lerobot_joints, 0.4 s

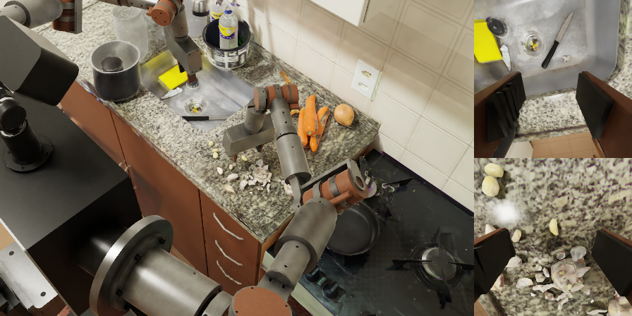R joints -27 95 34 -48 50 83 -16, 484 27 176, 7 20 -98, 94 -33 0, 72. L joints -146 -53 159 -93 -62 86 -51, 541 342 235, 6 -1 -100, -22 -98 0, 46. Camera -138 -552 1285, 42 42 -80, 71 -71 0
{"right_j1.pos": -26.7, "right_j2.pos": 95.4, "right_j3.pos": 34.4, "right_j4.pos": -47.5, "right_j5.pos": 50.3, "right_j6.pos": 82.7, "right_j7.pos": -16.4, "right_grip.pos": 100, "left_j1.pos": -145.9, "left_j2.pos": -52.6, "left_j3.pos": 159.5, "left_j4.pos": -93.1, "left_j5.pos": -61.8, "left_j6.pos": 86.2, "left_j7.pos": -50.7, "left_grip.pos": 64}

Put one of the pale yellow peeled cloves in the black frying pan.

{"right_j1.pos": -26.6, "right_j2.pos": 96.1, "right_j3.pos": 34.5, "right_j4.pos": -46.2, "right_j5.pos": 50.1, "right_j6.pos": 82.1, "right_j7.pos": -16.9, "right_grip.pos": 44, "left_j1.pos": -145.9, "left_j2.pos": -52.6, "left_j3.pos": 159.5, "left_j4.pos": -93.1, "left_j5.pos": -61.8, "left_j6.pos": 86.2, "left_j7.pos": -50.7, "left_grip.pos": 64}
